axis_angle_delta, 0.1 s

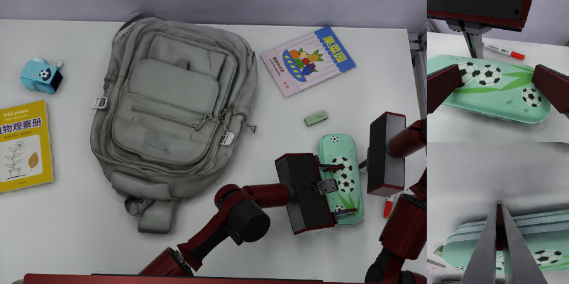R 368 -347 21, 3 9 -100, -99 14 -2, 0. L 307 -282 57, 20 -87 -45, -97 -23 0, 92. Camera 73 -7 969, 35 1 -94, 3 -100 0

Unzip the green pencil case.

right position: -1.0 -0.1 0.0; rotation: 0.29 0.42 0.86 1.1
left position: -0.2 0.1 -0.4; rotation: 0.87 0.41 -0.27 1.8; gripper: 9.2
